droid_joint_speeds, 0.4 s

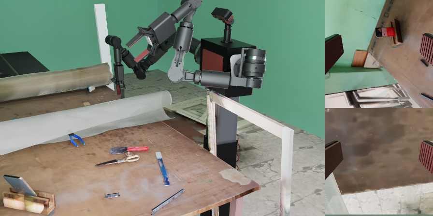R joints -70 61 125 -111 45 143 16, 428 -439 108, -4 -1 -100, 2 -100 1, 86. L joints -11 93 -86 -96 26 143 51, 560 334 545, 83 11 -55, -45 -46 -76, 86. Camera 940 1736 842, -32 -88 -34, -94 34 0

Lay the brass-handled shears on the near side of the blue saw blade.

[0.00, 0.00, 0.00, 0.00, 0.00, 0.00, 0.00, 0.00, 0.00, -0.15, 0.52, 0.21, -0.92, 0.02, 0.15, 0.00]
